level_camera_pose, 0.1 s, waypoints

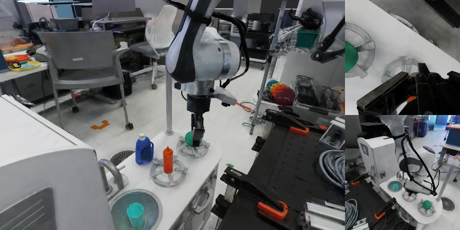R 78 422 525, -1 98 -21, -2 -21 -98, 0. Camera 558, 0 52 86, 100 0 0
R519606381499598479498479402000

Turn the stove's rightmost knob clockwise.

R538620386487592462468460414000
